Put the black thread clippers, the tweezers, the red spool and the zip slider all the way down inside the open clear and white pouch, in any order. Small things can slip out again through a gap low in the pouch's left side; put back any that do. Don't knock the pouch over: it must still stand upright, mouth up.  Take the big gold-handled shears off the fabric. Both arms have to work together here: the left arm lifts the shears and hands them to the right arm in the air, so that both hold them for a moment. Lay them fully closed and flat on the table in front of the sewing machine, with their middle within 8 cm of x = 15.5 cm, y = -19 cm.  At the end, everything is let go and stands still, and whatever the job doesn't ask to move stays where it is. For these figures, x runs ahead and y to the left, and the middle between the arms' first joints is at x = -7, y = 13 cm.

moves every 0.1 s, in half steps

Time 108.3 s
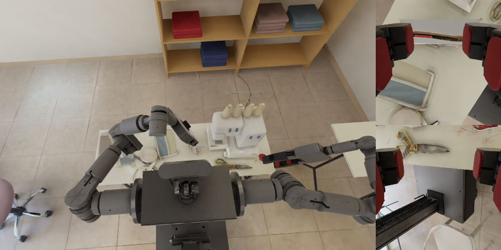C564 R616793328433574502574567498106e673700261 L496776362525595516552501415074e415712341

L433556458492500514479e493554497
L452580470491500511479
L473598482491500511490
L490606492494500510500
L502608501494500509490
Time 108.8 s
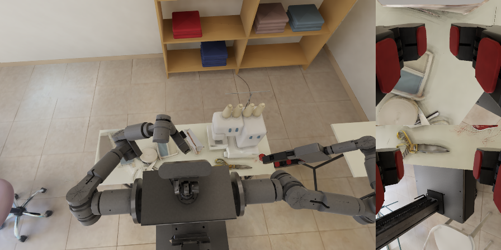C564 R616793328433574502574567498106e673700261 L487799356515598509552500415037e414726340

L504594502495500507485e514556482
L504578502498500506500e516552481
L502564501498500504508
L502556501499500502515
L502540501500500500509
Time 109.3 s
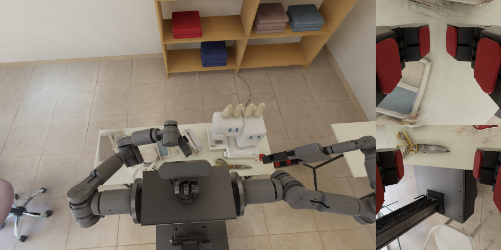C564 R616793328433574502574567498106e673700261 L488818356511599507552501415032e415737336

L500528500e503534486
L500514500e507526488
hold
L500500500500500500510
L500500500500500500514
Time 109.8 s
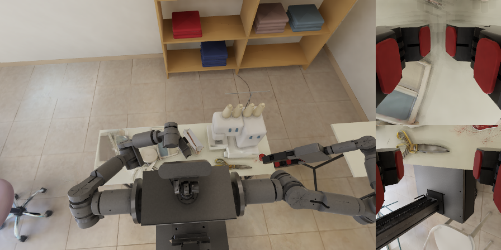C564 R616793328433574502574567498106e673700261 L487821356511599507552501415032e415741335

L500500500500500500507
hold
hold
L500500500500500500505
L500500500500500500510
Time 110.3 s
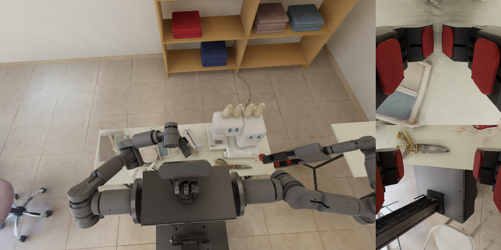C564 R616793328433574502574567498106e673700261 L487821356511599507552501415027e415741335

L500500500500500500509
hold
hold
hold
L500500500500500500505
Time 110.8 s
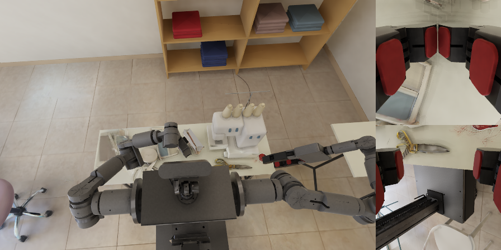C564 R616793328433574502574567498106e673700261 L487821356511599507552501415015e415741335

L500500500500500500511
L500500500500500500510
hold
hold
hold
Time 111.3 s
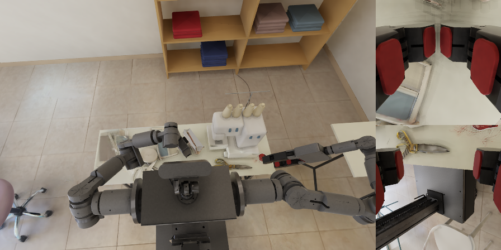C564 R616793328433574502574567498106e673700261 L487821356511599508552501415013e415741335

L501500498500500500509
L501500498500500500516
L500500500500500500507
hold
hold
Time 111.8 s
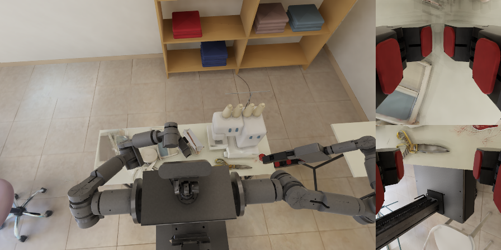C564 R616793328433574502574567498106e673700261 L487821356511599508552501415021e416741335

L500500500500500500505
L500500500500500500508
L500500500500500500514
L500500500500500500511
hold
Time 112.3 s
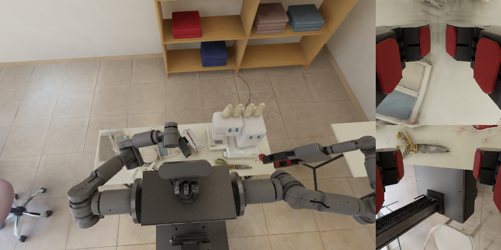C564 R616793328433574502574567498106e673700261 L487821356511599508552501415027e416741335

hold
hold
L500500500500500500510
L500500500500500500509
hold
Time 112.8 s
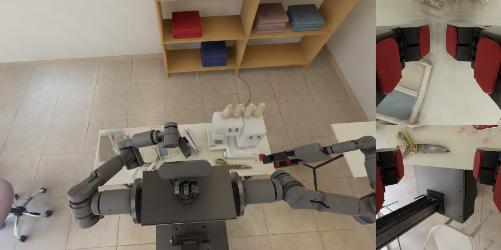C564 R616793328433574502574567498106e673700261 L487821356511599508552501415030e416741335

hold
hold
L500500500500500500508
L500500500500500500515
L500500500500500500507
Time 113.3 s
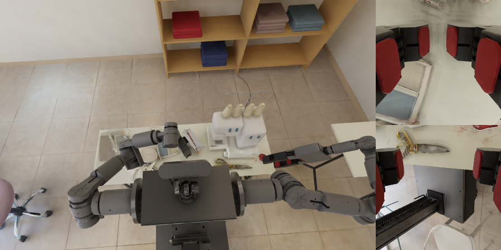C564 R616793328433574502574567498106e673700261 L487821356511599508552501415031e416741335

hold
hold
L500500500500500500507
L500500500500500500513
L500500500500500500508
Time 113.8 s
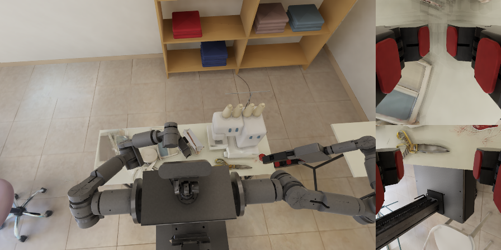C564 R616793328433574502574567498106e673700261 L487821356511599508552501415032e416741335

hold
hold
L500500500500500500506
L500500500500500500509
L500500500500500500514
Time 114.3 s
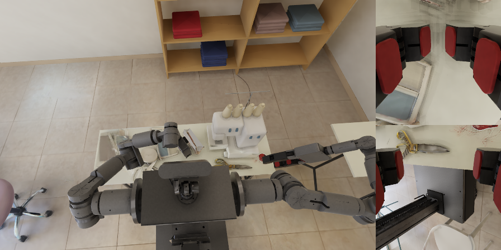C564 R616793328433574502574567498106e673700261 L487821356511599508552501415032e416741335

L500500500500500500507
hold
hold
L501500498500500500508
L500500500500500500515
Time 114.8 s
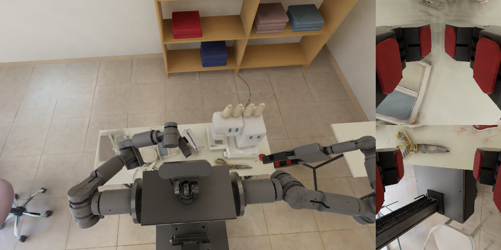C564 R616793328433574502574567498106e673700261 L487821356511599508552501415030e415741335

L500500500500500500509
hold
hold
L500500500500500500505
L500500500500500500511
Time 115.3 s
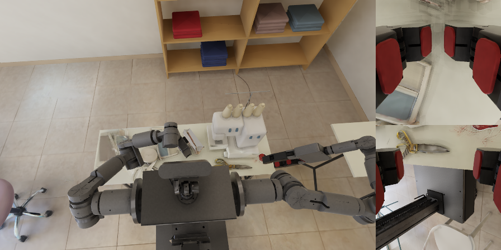C564 R616793328433574502574567498106e673700261 L487820356511599508552501415030e416741335

L500500500500500500510
L504502500500500500479
L508506501500500500481
L511510505
L510510506
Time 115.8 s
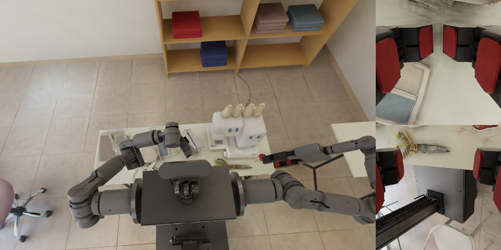C564 R616793328433574502574567498106e673700261 L489822357511599508553501415013e417741334

L512508507e516512487
L514506508500500500506e521512487
L514504508498500499506
L513502510
L513500510
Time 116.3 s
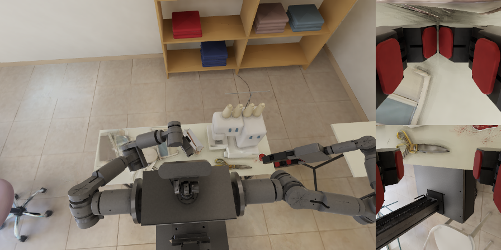C564 R616793328433574502574567498106e673700261 L491823358511599507552501414004e420741333

L500500500500500500506
L500500500500500500506
L506504502498500499506
L506502502500500500506
L504500500
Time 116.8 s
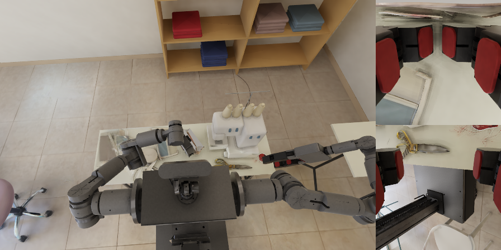C564 R616793328433574502574567498106e673700261 L491823359510599507552501415008e419739334

L491498494
L491500494500500500506
L498500499500500500506
hold
hold
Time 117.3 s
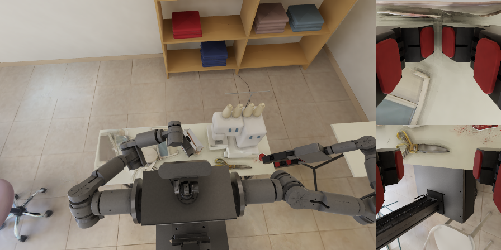C564 R616793328433574502574567498106e673700261 L491823358511599507552500415009e419740334

L500500500500500500506
L500500500500500500506
hold
hold
L500500500500500500506
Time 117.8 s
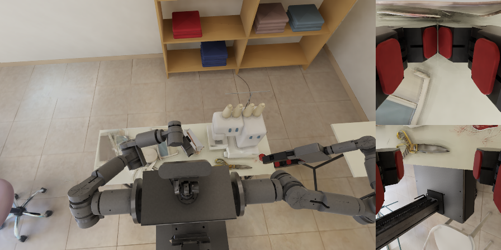C564 R616793328433574502574567498106e673700261 L491823358511599507552501415004e419740334

L500500500500500500506
L500500500500500500505
hold
hold
L500500500500500500506
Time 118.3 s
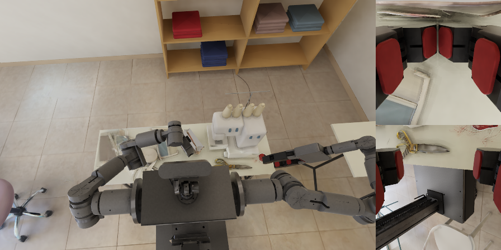C564 R616793328433574502574567498106e673700261 L491823358511599507552501414005e419740334

L500500500500500500506
hold
hold
hold
L500500500500500500506
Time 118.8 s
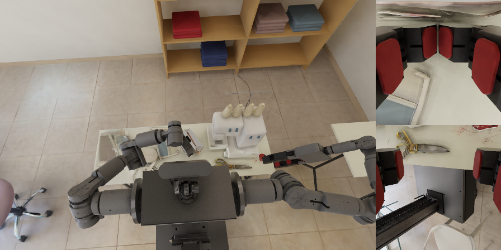C564 R616793328433574502574567498106e673700261 L491823358511599507552501414004e419740334

L500500500500500500506
L500500500500500500506
L500500500500500500505
hold
hold
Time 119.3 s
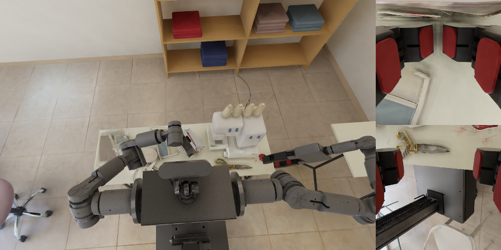C564 R616793328433574502574567498106e673700261 L491823358511599507552501414010e419740334

L500500500500500500506
L500500500500500500506
L500500500500500500506
hold
hold
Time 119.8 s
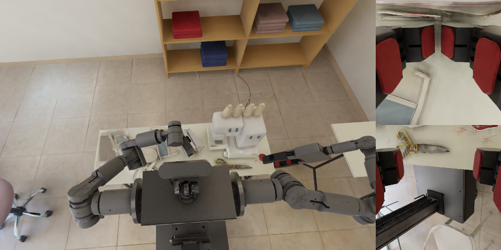C564 R616793328433574502574567498106e673700261 L491823358511599507552501414007e419740334

L500500500500500500506
L498500499500500500506
hold
hold
L500500500500500500506
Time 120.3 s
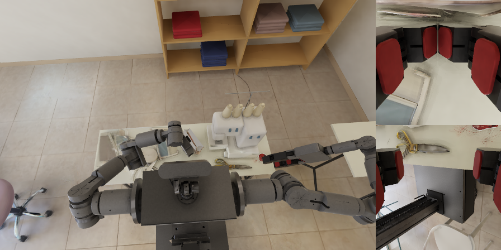C564 R616793328433574502574567498106e673700261 L491823358511599507552501415005e419740334

L500500500500500500506
hold
hold
hold
L500500500500500500506
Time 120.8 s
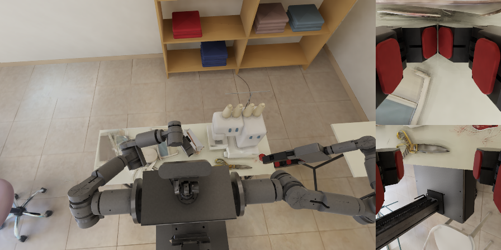C564 R616793328433574502574567498106e673700261 L491823358511599507552501414004e419740334

L500500500500500500506
hold
hold
hold
hold
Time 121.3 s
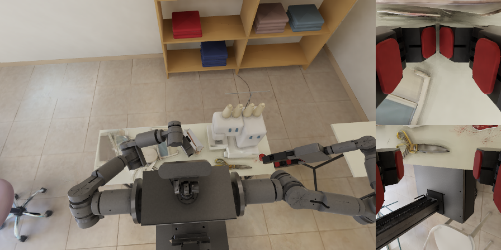C564 R616793328433574502574567498106e673700261 L491823358511599507552501414004e419740334

L500500500500500500506
L500500500500500500506
L500500500500500500506
hold
hold
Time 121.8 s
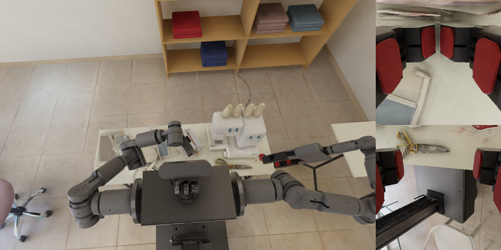C564 R616793328433574502574567498106e673700261 L491823358511599507552501414007e419740334

L500500500500500500506
L500500500500500500506
hold
hold
hold
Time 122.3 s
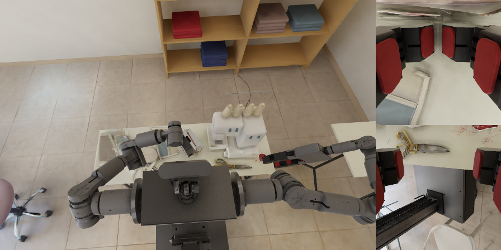C564 R616793328433574502574567498106e673700261 L491823358511599507552501414009e419740334

L500500500500500500506
L500500500500500500506
L500500500500500500506
hold
L500500500500500500506
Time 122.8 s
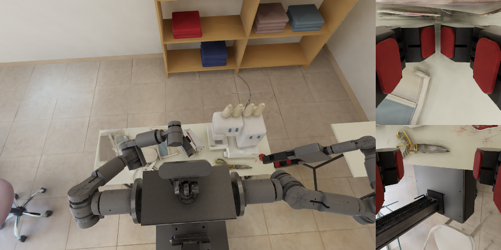C564 R616793328433574502574567498106e673700261 L491823358511599507552501414006e419740334

L500500500500500500506
L500500500500500500506
L500500500500500500505
hold
hold
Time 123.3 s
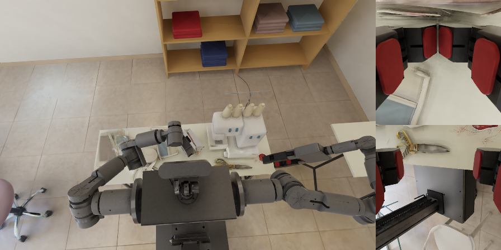C564 R616793328433574502574567498106e673700261 L491823358511599507552501414005e419740334

L500500500500500500506
L500500500500500500505
hold
hold
hold
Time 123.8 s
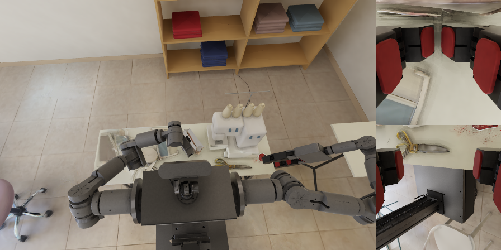C564 R616793328433574502574567498106e673700261 L491823358511599507552501414008e419740334

L500500500500500500506
L500500500500500500506
L500500500500500500506
L500500500500500500505
hold
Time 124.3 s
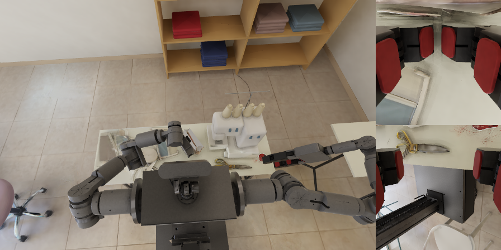C564 R616793328433574502574567498106e673700261 L491823358511599507552501414011e419740334

hold
L500500500500500500506
L500500500500500500506
L500500500500500500506
L500500500500500500505
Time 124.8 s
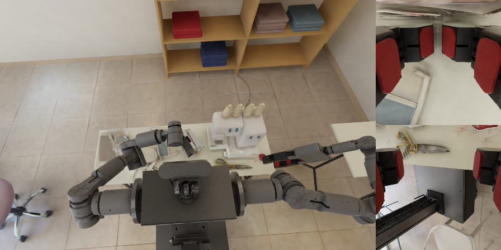C564 R616793328433574502574567498106e673700261 L491823358511599507552501414013e419740334

hold
L500500500500500500506
L500500500500500500506
L500500500500500500506
hold
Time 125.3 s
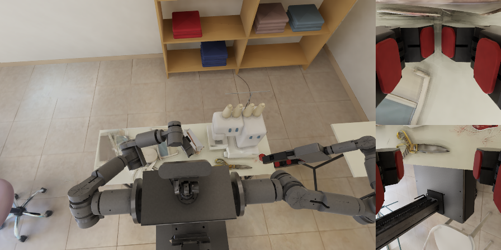C564 R616793328433574502574567498106e673700261 L491823358511599507552501414008e419740334

hold
L500500500500500500506
L500500500500500500506
hold
hold
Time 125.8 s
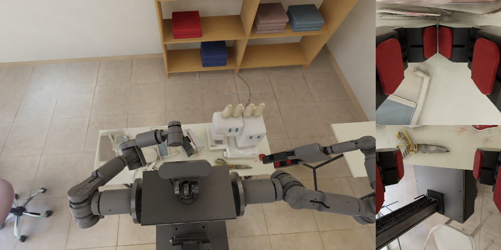C564 R616793328433574502574567498106e673700261 L491823358511599507552501414005e419740334

L500500500500500500506
L500500500500500500505
hold
hold
L500500500500500500506
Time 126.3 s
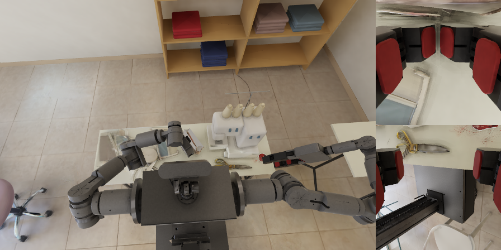C564 R616793328433574502574567498106e673700261 L491823358511599507552501414010e419740334

hold
hold
L500500500500500500506
L500500500500500500505
hold
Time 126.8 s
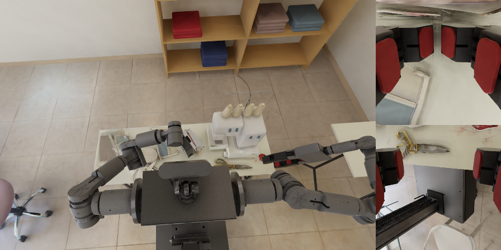C564 R616793328433574502574567498106e673700261 L491823358511599507552501414010e419740334

hold
hold
L500500500500500500506
L500500500500500500506
L500500500500500500506
